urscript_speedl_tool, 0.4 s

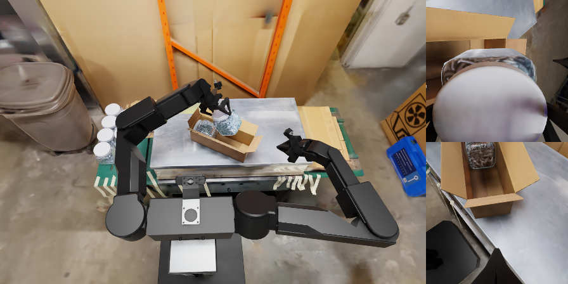R 304 883 507, -58 67 46, 61 -2 79, 0. L 50 822 644, 59 79 -17, 70 -61 -37, 91. Camera 1254, 1 86 52, 100 -2 0

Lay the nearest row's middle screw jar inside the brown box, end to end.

speedl(in_tool([-0.001, -0.001, -0.002, 0.00, 0.00, 0.00]), a=5) # right
rq_move(255) # right
speedl(in_tool([0.002, 0.037, 0.038, -0.04, -0.01, -0.01]), a=5) # left
rq_move(64) # left
